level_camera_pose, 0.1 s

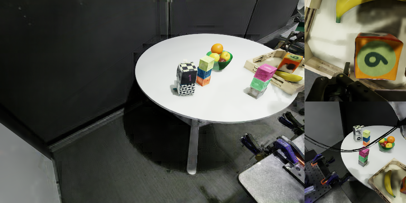R 764 460 761, 3 100 -2, -74 4 67, 88. Camera 564, -6 71 70, 100 8 0
R691615440503600498426504567088

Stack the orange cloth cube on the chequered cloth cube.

R690618441500600499427500568089
